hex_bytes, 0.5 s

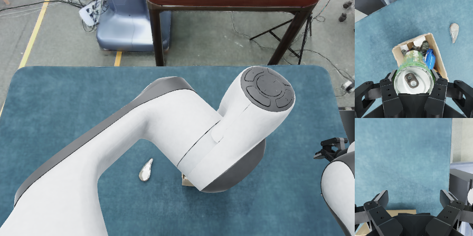R 363 572 88, 1 100 -1, -4 -1 -100, 85. L 103 563 144, -2 100 1, -91 -2 42, 54. Camera 863, 0 92 39, 100 0 0

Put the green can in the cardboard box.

8008008008008008000007FE7FB7FB800800800D4E
